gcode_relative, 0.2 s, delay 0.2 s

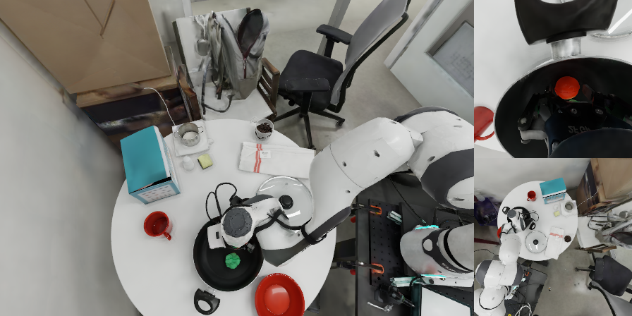R 620 113 30, 0 0 -100, -94 33 0, 76. Camera 599 211 903, 11 -44 -89, -97 -25 1

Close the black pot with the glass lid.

G91 G1 X-0.5 Y-1.3 Z23.3 A0.0 B0.0 C0.0 S75.9
